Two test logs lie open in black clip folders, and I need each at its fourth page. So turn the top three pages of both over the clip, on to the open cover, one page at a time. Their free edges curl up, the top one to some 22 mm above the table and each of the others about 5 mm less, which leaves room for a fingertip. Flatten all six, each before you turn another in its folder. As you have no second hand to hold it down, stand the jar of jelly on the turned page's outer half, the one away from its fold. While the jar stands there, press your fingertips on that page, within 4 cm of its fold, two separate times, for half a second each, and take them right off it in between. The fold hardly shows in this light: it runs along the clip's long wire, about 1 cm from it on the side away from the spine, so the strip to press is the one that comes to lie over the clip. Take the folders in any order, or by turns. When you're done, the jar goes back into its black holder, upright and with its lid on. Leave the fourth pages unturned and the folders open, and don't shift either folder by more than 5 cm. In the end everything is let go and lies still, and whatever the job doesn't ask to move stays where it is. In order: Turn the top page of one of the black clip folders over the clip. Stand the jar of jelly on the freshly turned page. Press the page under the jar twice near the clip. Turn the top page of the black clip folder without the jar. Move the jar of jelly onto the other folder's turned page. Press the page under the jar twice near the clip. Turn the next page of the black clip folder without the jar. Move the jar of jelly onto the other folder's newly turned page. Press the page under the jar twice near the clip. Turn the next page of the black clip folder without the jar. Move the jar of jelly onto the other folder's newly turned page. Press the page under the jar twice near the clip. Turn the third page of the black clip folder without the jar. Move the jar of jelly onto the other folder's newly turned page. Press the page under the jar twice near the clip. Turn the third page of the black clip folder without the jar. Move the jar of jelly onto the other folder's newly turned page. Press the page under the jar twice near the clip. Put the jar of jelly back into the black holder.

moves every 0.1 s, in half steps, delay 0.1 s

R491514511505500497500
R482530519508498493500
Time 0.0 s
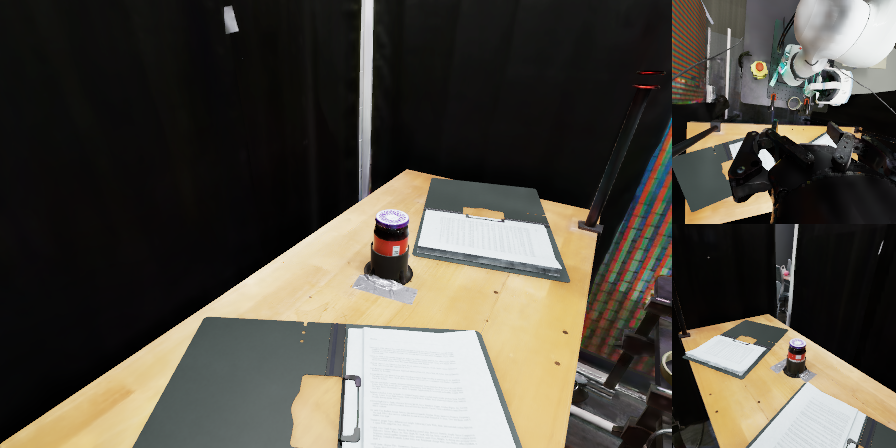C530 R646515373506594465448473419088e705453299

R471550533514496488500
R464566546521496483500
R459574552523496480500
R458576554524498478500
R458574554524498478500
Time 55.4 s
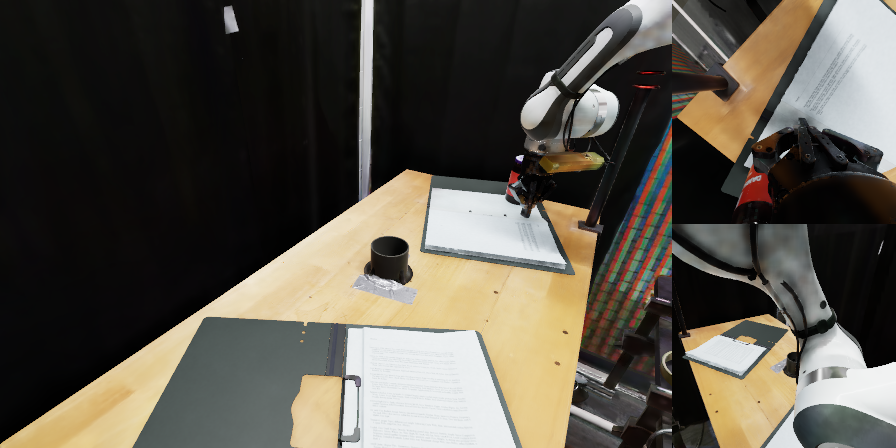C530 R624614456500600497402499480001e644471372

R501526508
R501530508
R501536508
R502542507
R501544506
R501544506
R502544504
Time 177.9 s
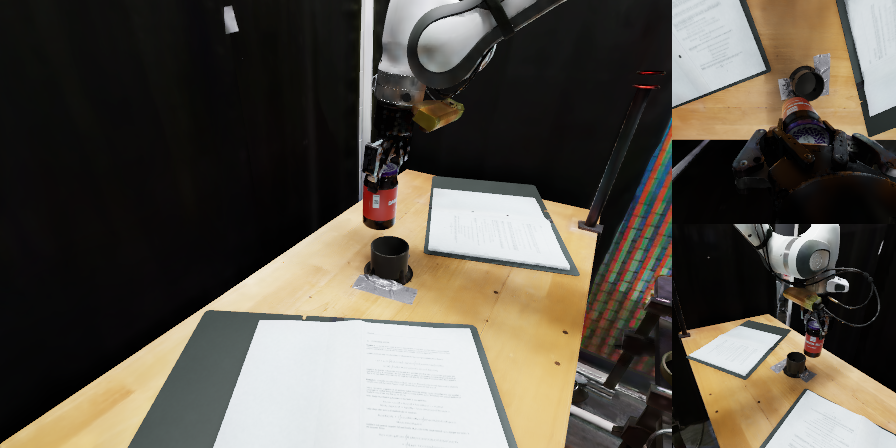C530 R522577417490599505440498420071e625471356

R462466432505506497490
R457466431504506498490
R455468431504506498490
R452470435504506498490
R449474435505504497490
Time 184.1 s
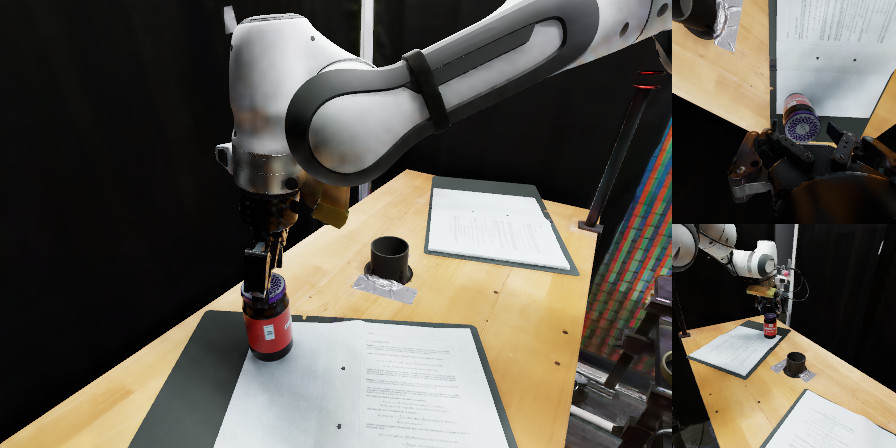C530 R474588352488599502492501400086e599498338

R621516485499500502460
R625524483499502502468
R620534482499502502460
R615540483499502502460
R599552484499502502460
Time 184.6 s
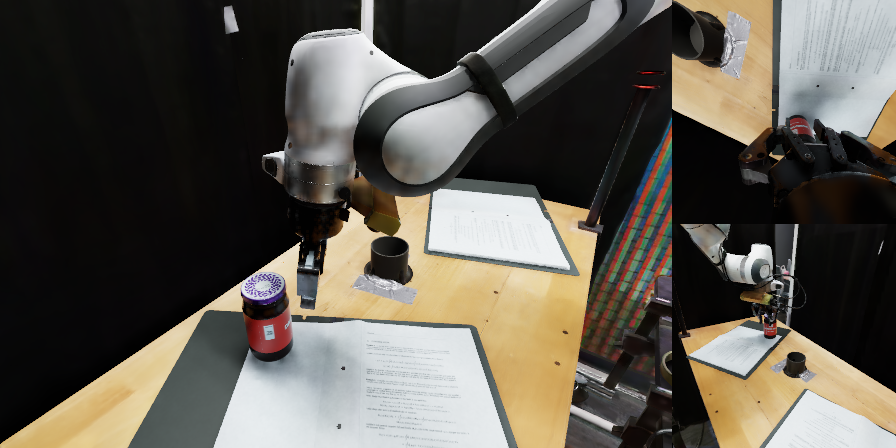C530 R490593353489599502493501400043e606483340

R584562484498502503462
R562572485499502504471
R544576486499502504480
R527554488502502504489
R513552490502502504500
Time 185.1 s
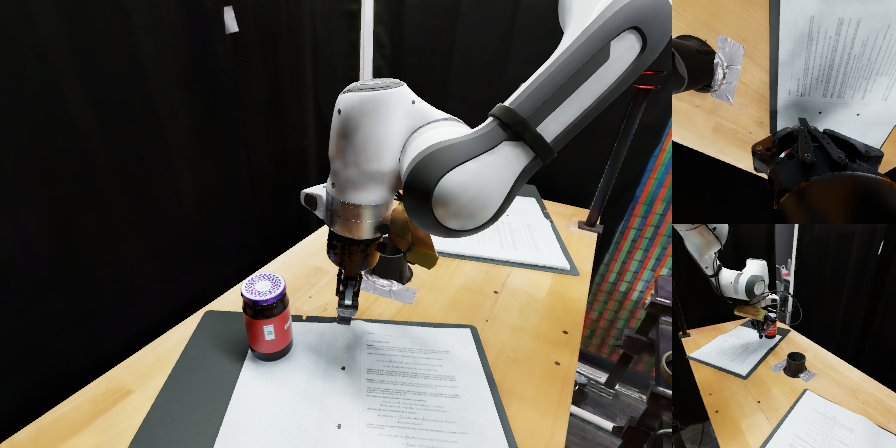C530 R502606352491600500493499400001e609480342

R505548491503502505500
R501540493503502505500
R501534493503502505500
R499528492503502505500
R498526493503502505500
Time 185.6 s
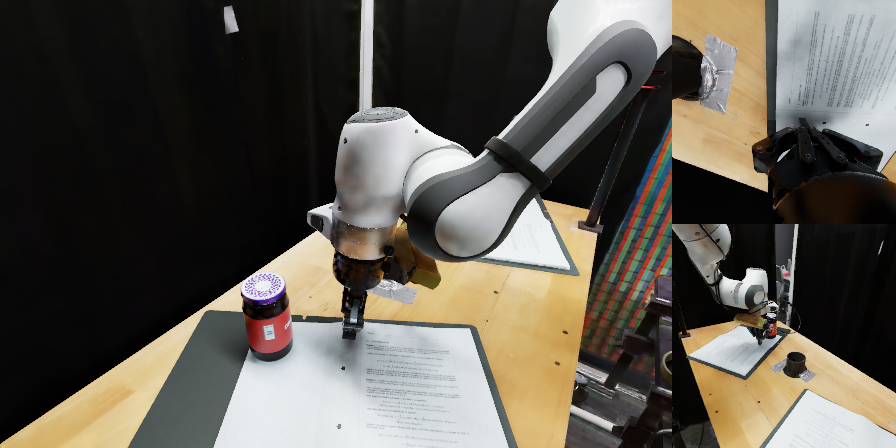C530 R504613352491600499493499400000e607483342

R496526492503502505500
R496522492503502505500
R493522492503502505500
R496528492503502505500
R496534492503502505500
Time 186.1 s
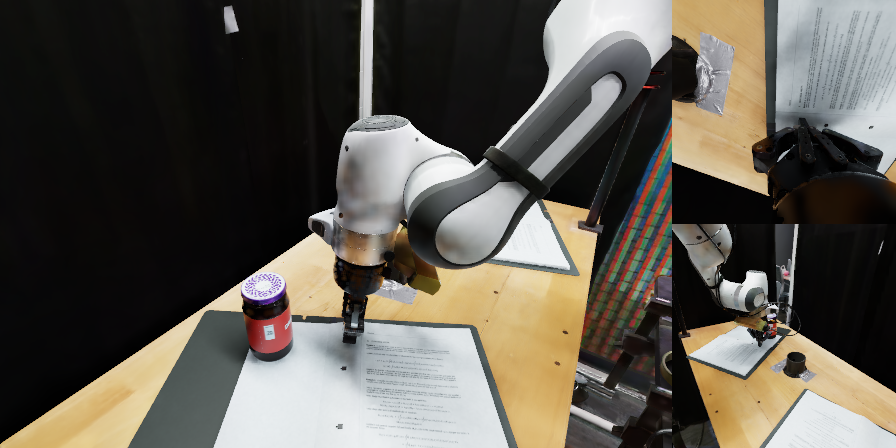C530 R504615352490600499493499400000e607484343

R496538492503502505500
R499544492503502505500
R499544492
R502544491
R503544490
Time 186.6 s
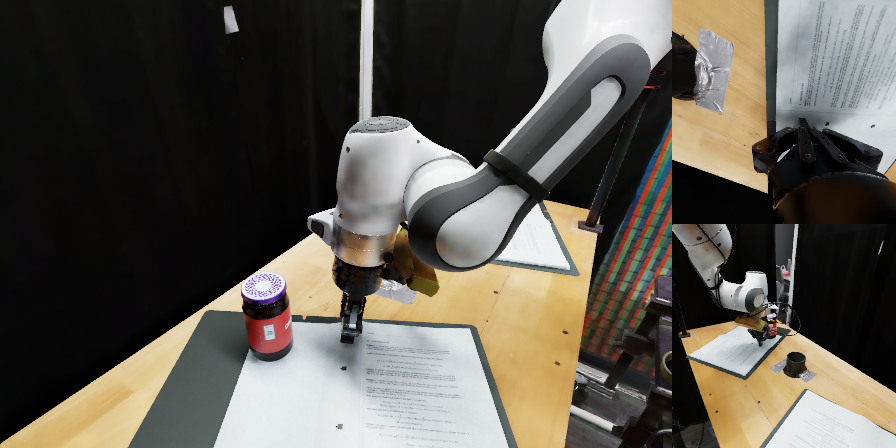C530 R503615352489599500493499400000e607484343

R503542490
R503542490
R505542491
R505542491
R505542491
R503542490
R503542490
R505542491
R505526491
R505512491
R505486491
R505460491
R505446491
R506436489
R511466486
R515498484
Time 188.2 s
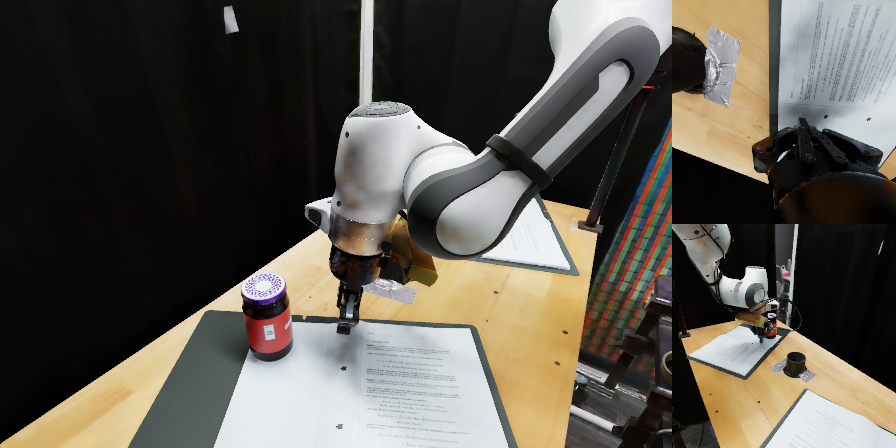C530 R501610353487599501494500400000e608482342

R518526484
R518542484
R514542485
R507536488
R502532491
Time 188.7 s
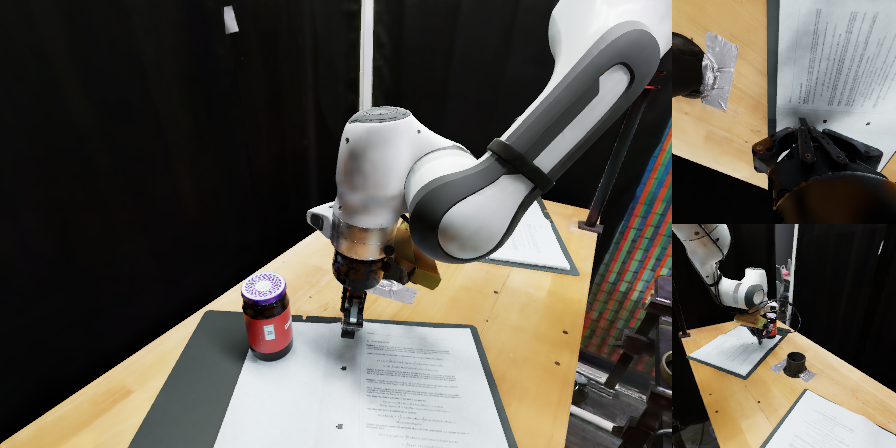C530 R503612352490599501494500400000e607483342

R499528492
R496522492502504504500
R496524492
R496530492
R496536492
R496542492
R496546492
R498544493
R499544492
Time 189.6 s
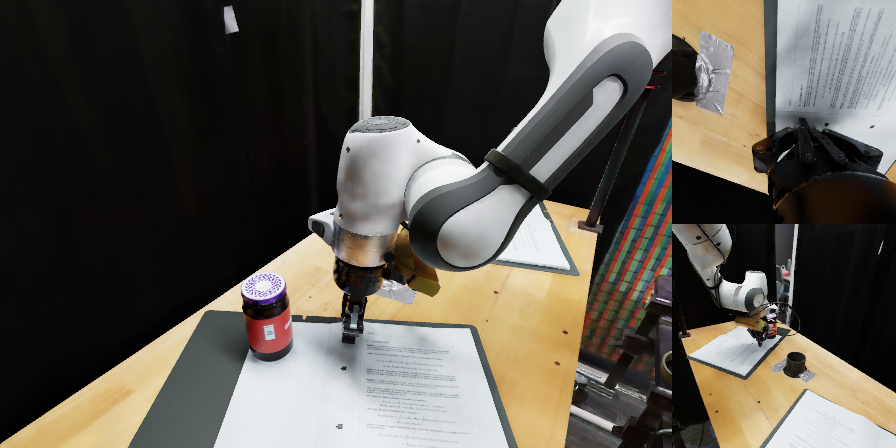C530 R503615352490599500493499400000e607484342

R499544492
R499544492
R499544492
R502544491
R502544491
R502544491
R502544491
R502544491
R502524491
R502504491
R512472504504504501500
R523442516506504499500
R539424531508506496500
R558416543509506495500
R573420547509506492500
R581430548510506490500
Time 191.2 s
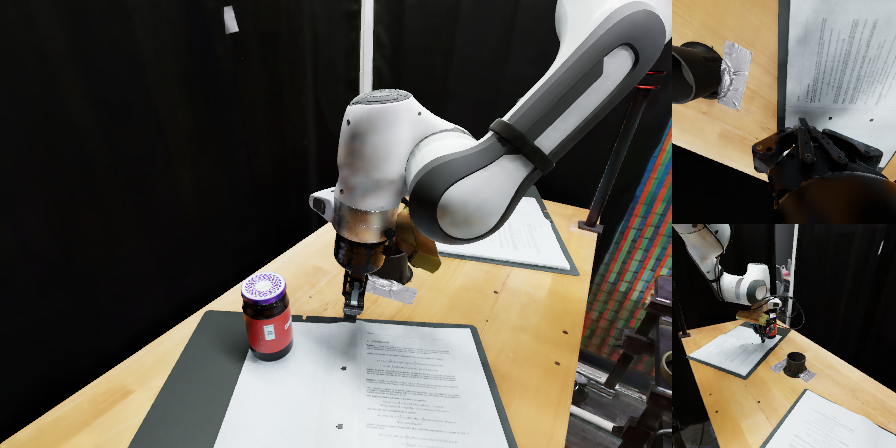C530 R505607357491600503491502400000e610479342

R587442548511506489514
R589450549514506488509
R593460550515506487518
R596468550515506487510
R597476551517508485526
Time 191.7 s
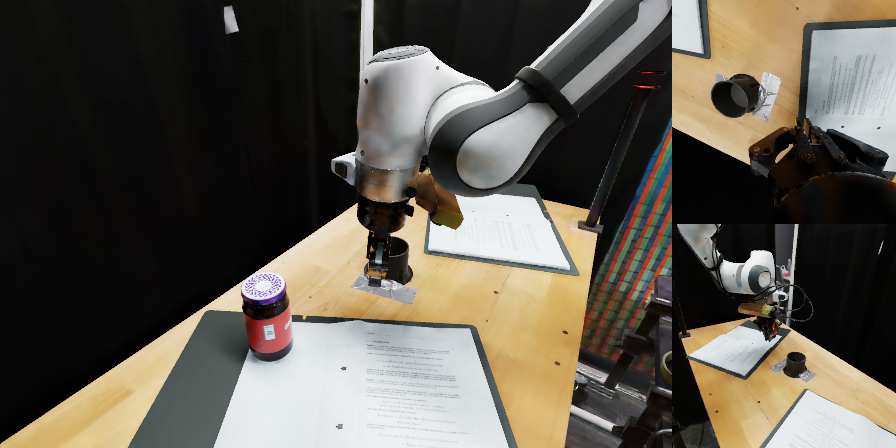C530 R516597369498600509487509401017e617471342

R599482552518510484518
R597488551521512483534
R596492550521512483526
R595494547521512483531
R597496545521512483523
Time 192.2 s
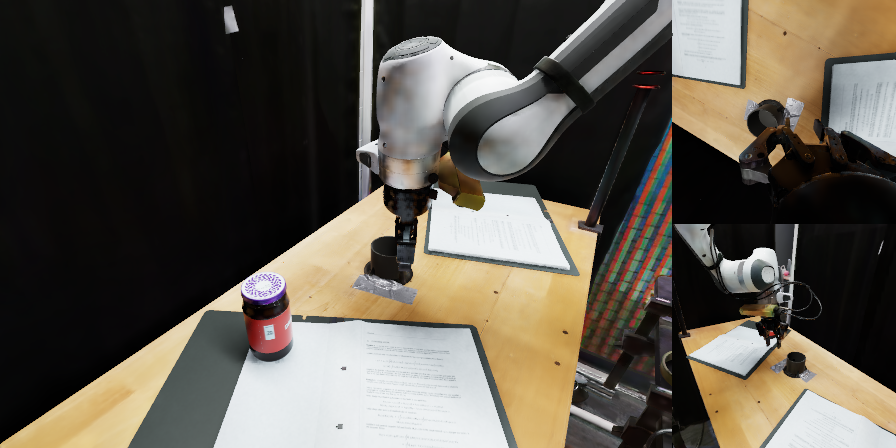C530 R531595381510598518483519403052e621467342

R596496542522512484532
R595496541524512483523
R597496538524512483515
R596496537524512483506
R596498537524510483500
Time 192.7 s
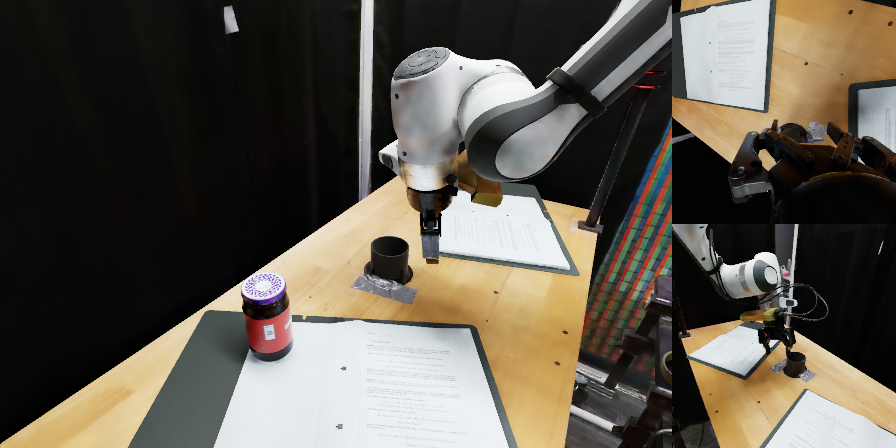C530 R547595392523593527480532407088e623465341

R597498535524510483500
R597500535524510483500
R597500532524510483500
R598502531522510484500
R596504530522510484500
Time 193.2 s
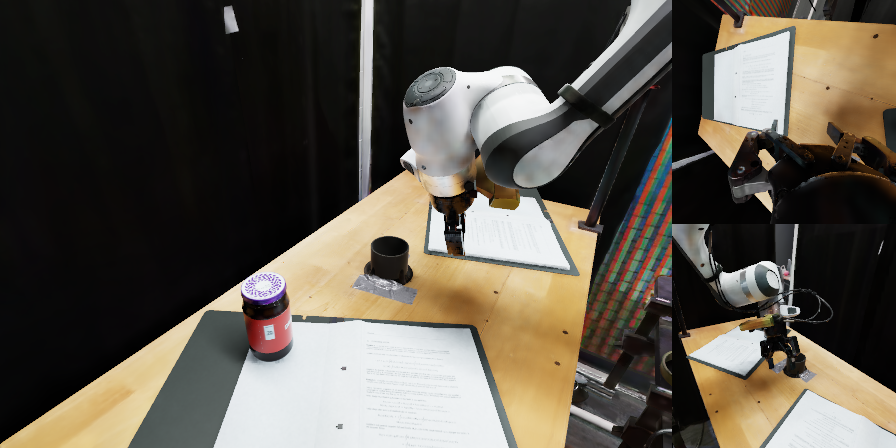C530 R563596401537586535478545413088e624464341

R596506527521510486500
R596506527521508486500
R596510524520506488500
R597512522519506489500
R596514520519506489500
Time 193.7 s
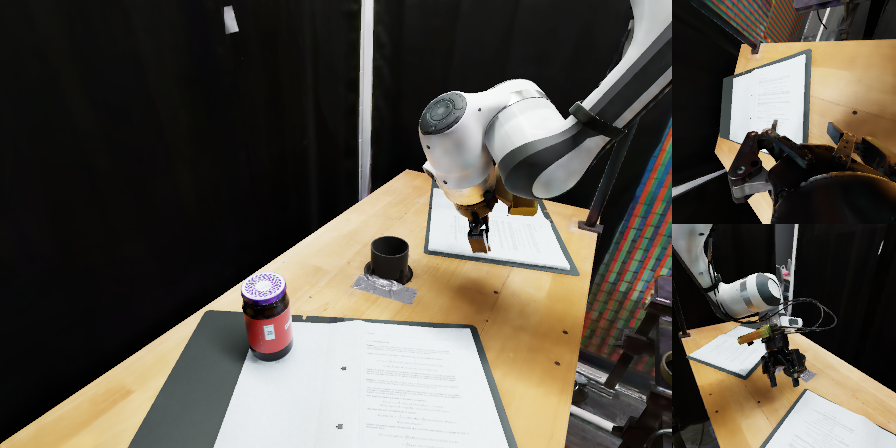C530 R580598409549577541478556420088e624464342

R596516517517506491500
R592520516516504490500
R583520514515502491500
R565520508512502494500
R545530504510500497500
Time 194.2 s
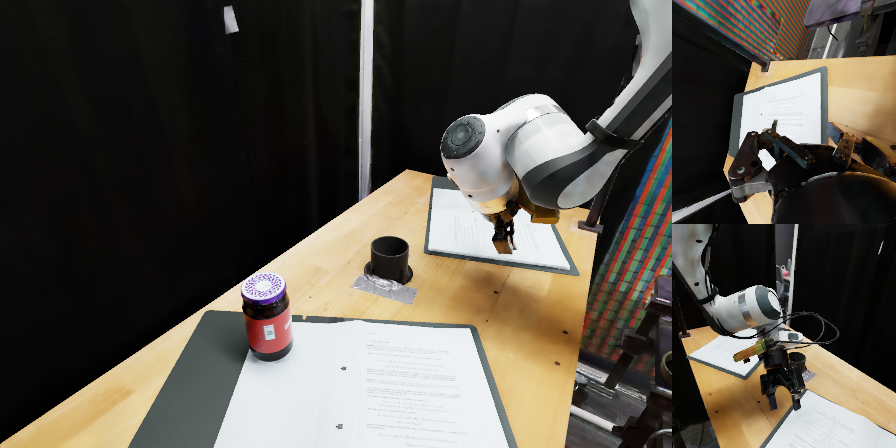C530 R597600415557570544479563426088e625464343

R530536501508498499500
R522540502507498501500
R516542500506498502500
R508540499505496504500
R503540500503496505500
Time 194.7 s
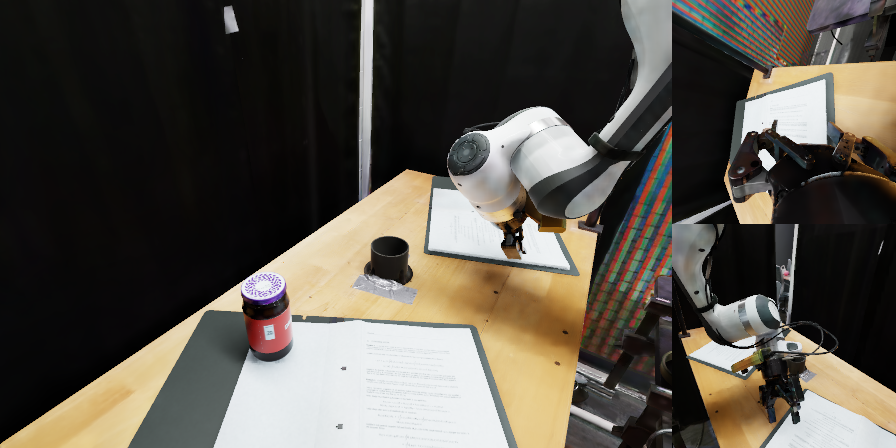C530 R603604416560566544480566428088e623466344

R498536499503496505500
R496536499502496507500
R493536499502494507500
R492534501505494507500
R494528501505496507500
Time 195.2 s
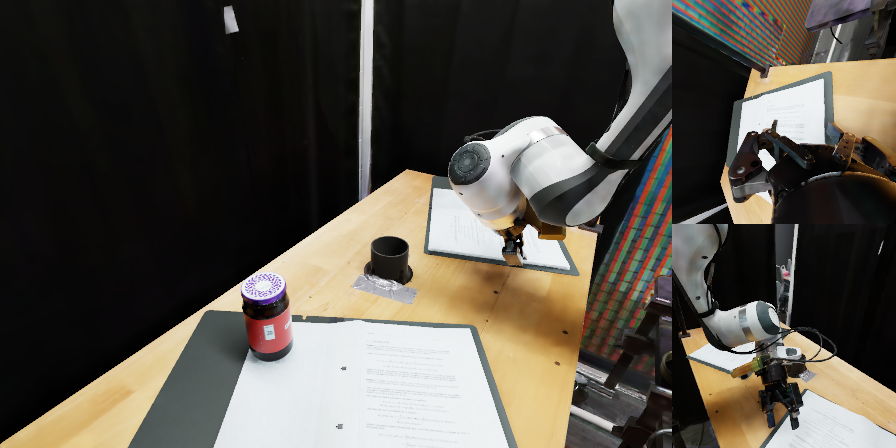C530 R603607416560566545481566428088e621468345

R493524499503496505500
R493520499502496507500
R493518499502496507500
R493518499502496507500
R497516498502496504500
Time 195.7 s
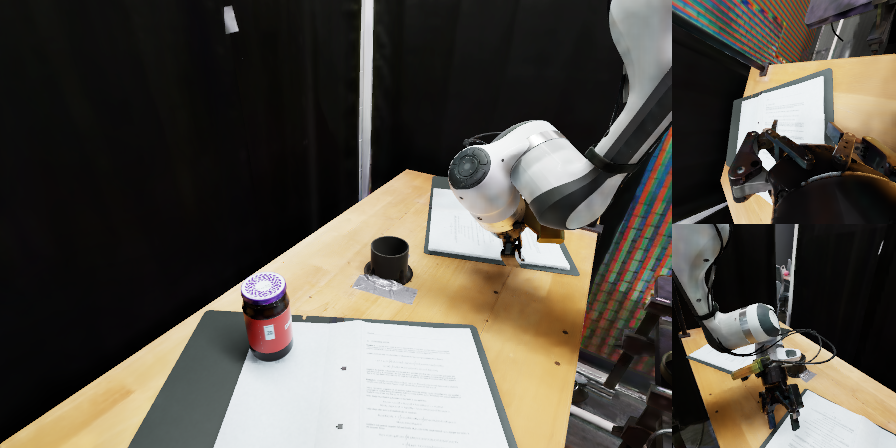C530 R603609417559566546481567428088e621469345

R501514496
R502508494
R502504494
R502498494
R501496496
